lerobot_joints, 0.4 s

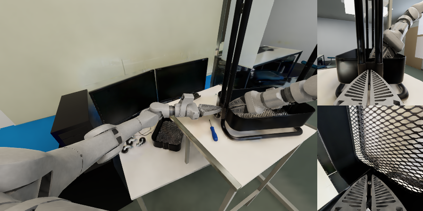R joints 74 -57 -157 -92 -151 -24 -12, 645 -175 104, 46 60 -65, -73 -16 -67, 10. L joints 6 22 55 -52 -45 -14 -54, 641 -131 105, 22 -97 -7, -98 -22 0, 3. Base. Head 13 36. Camera 46 35 548, 79 22 -58, 20 -98 -9
{"right_j1.pos": 73.5, "right_j2.pos": -56.9, "right_j3.pos": -156.8, "right_j4.pos": -92.3, "right_j5.pos": -150.5, "right_j6.pos": -23.9, "right_j7.pos": -12.5, "right_grip.pos": 9, "left_j1.pos": 5.9, "left_j2.pos": 22.0, "left_j3.pos": 55.3, "left_j4.pos": -51.6, "left_j5.pos": -45.3, "left_j6.pos": -13.9, "left_j7.pos": -54.1, "left_grip.pos": 2, "forward.pos": 0.0, "left.pos": 0.0, "turn_left.pos": 0.0, "pan.pos": 12.7, "tilt.pos": 36.3}

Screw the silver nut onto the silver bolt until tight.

{"right_j1.pos": 72.5, "right_j2.pos": -59.9, "right_j3.pos": -154.6, "right_j4.pos": -94.2, "right_j5.pos": -154.3, "right_j6.pos": -22.1, "right_j7.pos": -11.2, "right_grip.pos": 9, "left_j1.pos": 5.9, "left_j2.pos": 22.0, "left_j3.pos": 55.3, "left_j4.pos": -51.6, "left_j5.pos": -45.3, "left_j6.pos": -13.9, "left_j7.pos": -54.1, "left_grip.pos": 3, "forward.pos": 0.0, "left.pos": 0.0, "turn_left.pos": 0.0, "pan.pos": 12.8, "tilt.pos": 36.3}
